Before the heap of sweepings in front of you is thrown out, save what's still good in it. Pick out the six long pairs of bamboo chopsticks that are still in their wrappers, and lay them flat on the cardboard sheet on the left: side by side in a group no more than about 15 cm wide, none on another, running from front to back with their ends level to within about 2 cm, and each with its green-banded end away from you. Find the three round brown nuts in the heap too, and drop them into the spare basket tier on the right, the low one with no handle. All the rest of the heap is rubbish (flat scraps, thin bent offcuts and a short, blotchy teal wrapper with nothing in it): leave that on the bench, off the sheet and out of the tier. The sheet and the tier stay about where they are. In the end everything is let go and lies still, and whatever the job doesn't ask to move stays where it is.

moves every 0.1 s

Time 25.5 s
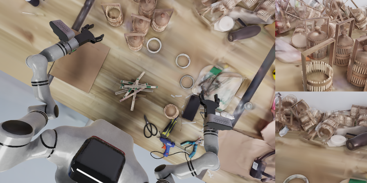C593 R594693237524558578596499472066e528656148 L450696320557561556570500429066e402655221

L500500500513514513500
L500500500527529527500
L497500500530532530500
L496501501529531530500e469488502
L496501501529531530500e469487504
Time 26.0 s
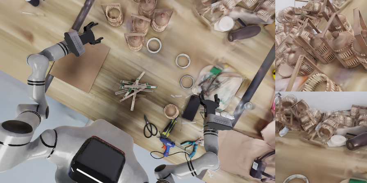C593 R594693237524558578596499472066e528656148 L451696320557560555511561422066e393652222

L493500502530531531500
L495500501530531530500
L497500500530532530500
L506502492519523522460
L517503484508514515460
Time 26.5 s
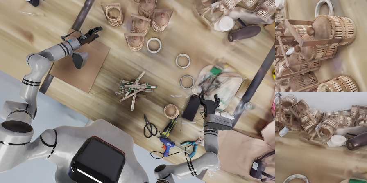C593 R594693237524558578596499472066e528656148 L452697317556563554445577468044e385647224

L524504480505512513470
L525504480506512513489
L525504479506513512500
L525504479505513512500
L524504480505514512500
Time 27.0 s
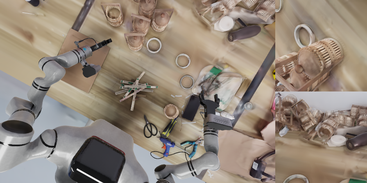C593 R594693237524558578596499472066e528656148 L465700306552571548423563491024e389649226

L525503480505514511500
L524504480505514511500
L526504480504514511500
L526503480504515511500
L527502480505515510500
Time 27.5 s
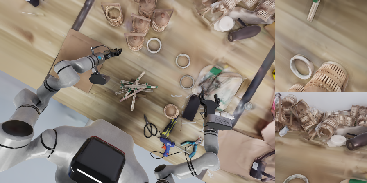C593 R594693237524558578596499472066e528656148 L477702295548578541413545518024e395650233

L525503480505515510500
L526503479504516509500e514497522
L526502480504516509500e515495525
L523503482505515510500
L524503481504516509500
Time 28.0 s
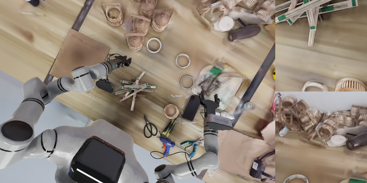C593 R594693237524558578596499472066e528656148 L489705284545583533415527545024e404649243

L526504479503517509500
L525504479503516509500e525490525
L526503478503517508500e526488525
L525502481504517508500
L524503481503517507500
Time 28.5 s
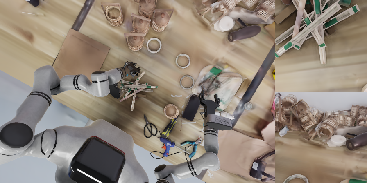C593 R594693237524558578596499472066e528656148 L501707273540588525430512571024e418644253

L527503477502518507500
L526504478502517507500e532485515
L527503477502517506500e532483513
L526502480503518506500
L526503479502518505500
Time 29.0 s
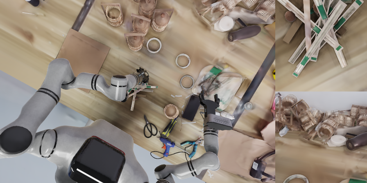C593 R594693237524558578596499472066e528656148 L514710262535592517455501589024e434637258

L526503476501518505500
L525503476501518505500e534481502
L527503475501518505500e535479500
L525502480501517504500
L521502482501514503500
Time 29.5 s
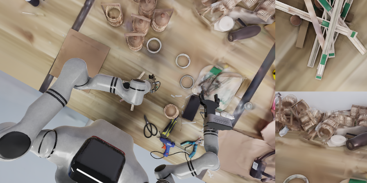C593 R594693237524558578596499472066e528656148 L526712252531595508486496599024e449630257

L516502484500511502500
L510500489500506501500e513488499
L507500492500504501500e511487501
L508500496501506501500
L508500496500506501500
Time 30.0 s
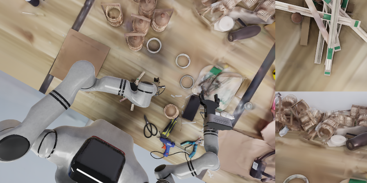C593 R594693237524558578596499472066e528656148 L531713247529596505499495600024e456625255

L507501493500505501500
L506501493500503501500
L506501493500504501500e509490498
L506501493500504500500e509489499
L506499497500504500500
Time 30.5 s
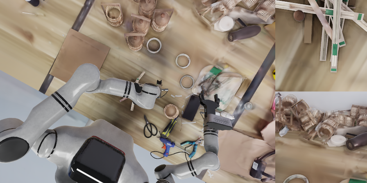C593 R594693237524558578596499472066e528656148 L533713244528596503506495600024e460622253

L503499500
hold
L501500498
hold
hold
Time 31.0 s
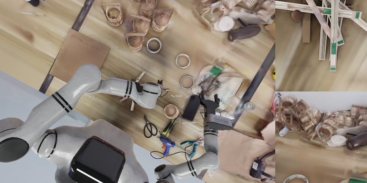C593 R594693237524558578596499472066e528656148 L534713244528596503507495600024e460622253

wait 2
L494512499500499499500
L488524499499499498500
L484529498498499499500
L485528499498499498500
L488529498498499498500
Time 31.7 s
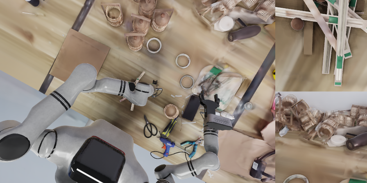C593 R594693237524558578596499472066e528656148 L529725244531595501506497600024e455628253

L490531499499498498500e492510498
L496531498499499498500e499508493
L502530498498499498500
L504522498
L503513495
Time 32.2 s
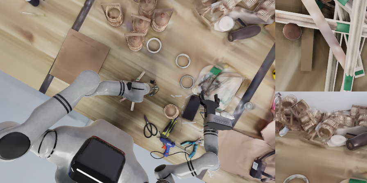C593 R594693237524558578596499472066e528656148 L528739244533594500504498600024e454633249

L503506496
L502503498
L501503499500500500490
L500503500500500500490e505495500
L500502499500500500481e504495502
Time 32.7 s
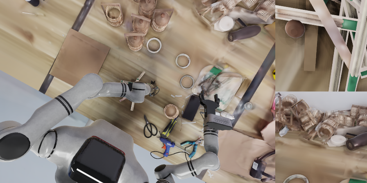C593 R594693237524558578596499472066e528656148 L529740243534594500504499600012e456633247

L500501502500500500486
L499500502501500500491
L499500501500500500491
L499500501500500500491
L499491503
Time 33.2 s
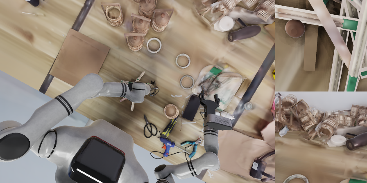C593 R594693237524558578596499472066e528656148 L529740243534594500503499600010e456632248

L499482501
L500464503
L500449505
L501466508
L500490509
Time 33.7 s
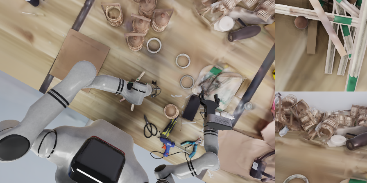C593 R594693237524558578596499472066e528656148 L529724243534594500504499600010e454624257

L498500501
hold
hold
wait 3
L488500508500497500492
L475500515500494499492
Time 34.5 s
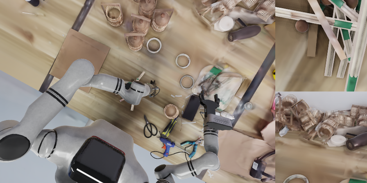C593 R594693237524558578596499472066e528656148 L526724244535594501501499600010e451624259

L469501522501493499492
L469500522501492499492
L469500521500492499492
L469500521500493499492
L469500522501492498492
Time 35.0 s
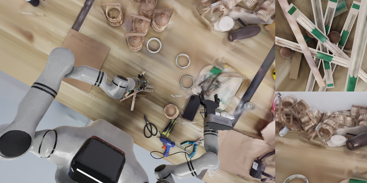C593 R594693237524558578596499472066e528656148 L510724254537593506487499599010e435625267

L469500520501492498492
L468501520500492499492
L468501521500492499492
L469500520501492499492
L469500519501492499492
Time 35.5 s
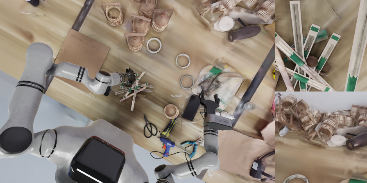C593 R594693237524558578596499472066e528656148 L495723264538592512473499596010e418625270

L469500519500492499492
L468500520500492499492
L469500520501492499492e466500494
L469500519501492499492e466500492
L468501518500492499492
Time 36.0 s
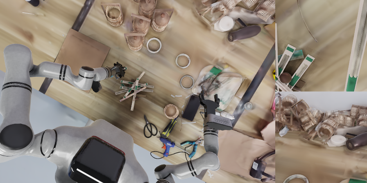C593 R594693237524558578596499472066e528656148 L479723273538591518460499592010e401624268

L468500519501492498492
L469499519501492498492
L468500518500492499492
L469500519501492499492
L469500519501492499492
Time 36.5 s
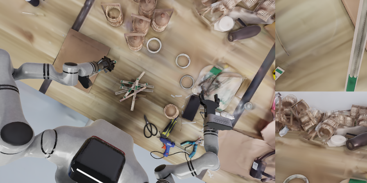C593 R594693237524558578596499472066e528656148 L463723283537590524448499585010e387621263

L469500517501492499492
L468499519501492499492
L467500519501492499492
L468500520501492499492
L468500518501492499492
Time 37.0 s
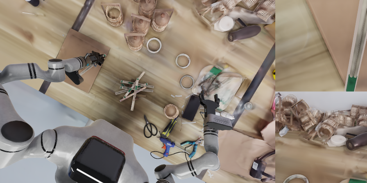C593 R594693237524558578596499472066e528656148 L448723292536588531436499577009e378616258

L468500519501492499492
L468500518501492499492
L468499519501492499492
L468500518501492499492
L468500519501491499492
